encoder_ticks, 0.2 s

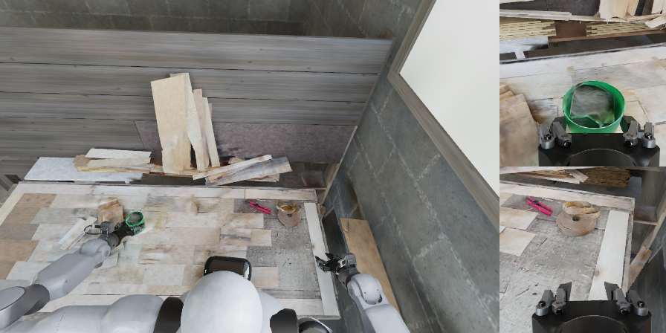R joints -132 29 82 128 65 -34 -10, 372 -358 109, 66 24 -71, 33 -94 0, 51. L joints 1 8 67 -98 -87 0 3, 475 535 65, 79 -8 -61, -9 -100 1, 75. Camera -107 -40 1199, 67 3 -74, 8 -100 3
547,2373,2979,3504,2792,1661,1933,51,2060,2140,2815,937,1064,2049,2079,75

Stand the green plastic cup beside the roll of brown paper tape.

547,2373,2979,3504,2792,1661,1933,52,2057,2145,2811,933,1064,2050,2081,58
